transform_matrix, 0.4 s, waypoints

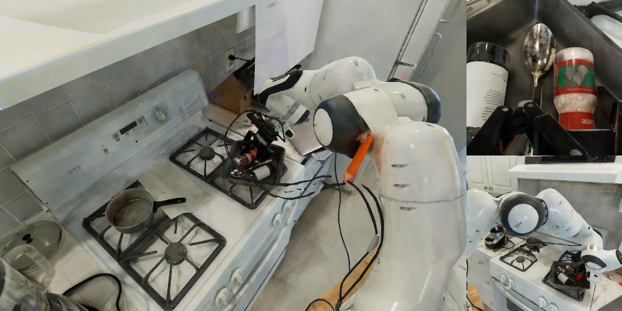R 641 -93 52, 8 64 -76, 100 0 10, 58. Camera 75 339 786, 59 -38 -71, -55 -83 -1
matrix: -0.060 0.995 0.075 0.641 0.766 -0.002 0.643 -0.093 0.640 0.096 -0.763 0.052; gripper: 0.058

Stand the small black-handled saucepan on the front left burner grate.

matrix: -0.308 0.951 0.007 0.638 0.759 0.241 0.604 -0.103 0.573 0.192 -0.797 0.171
